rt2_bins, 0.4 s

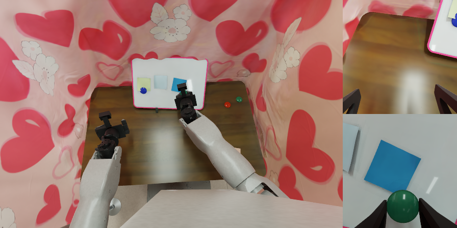R 592 -9 154, 85 5 -53, 17 -97 18, 38. L 414 333 186, 72 20 -66, 25 -97 -1, 89. Base. Head 0 69. Camera 160 60 958, 37 0 -93, -1 -100 0

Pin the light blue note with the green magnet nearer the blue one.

0 157 195 142 107 102 171 163 128 128 128 128 128 128 0 128 128 128 128 128
